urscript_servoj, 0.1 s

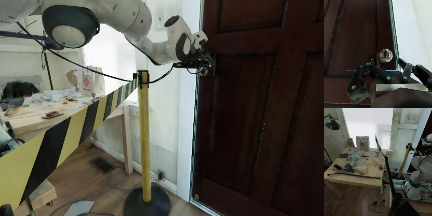R joints -59 70 56 -66 -65 166 9, 859 -352 291, 82 -9 -56, 11 99 0, 88. Camera -12 -705 325, 77 57 -28, 59 -81 -1
servoj([-1.0341, 1.2259, 0.9825, -1.1601, -1.1312, 2.9039, 0.1608])
rq_move(1)

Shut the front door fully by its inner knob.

servoj([-1.1778, 1.0501, 0.9656, -1.4239, -1.1871, 2.9655, 0.2887])
rq_move(0)
